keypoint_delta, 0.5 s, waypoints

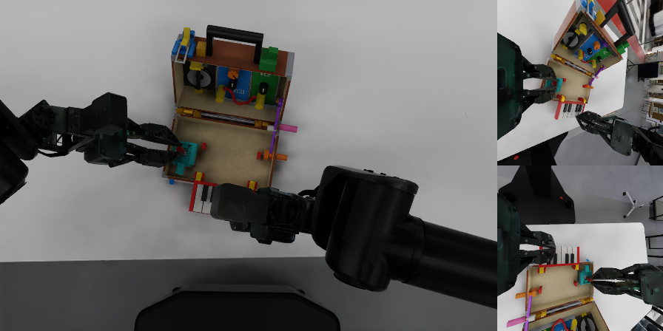R -12 792 48, -47 88 7, 16 1 99, 0. L -123 783 169, 71 71 2, 8 -5 -100, 12. Camera 843, 2 98 17, 100 -2 0

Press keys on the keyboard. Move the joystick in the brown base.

R500500500 L469536504540443508542445483
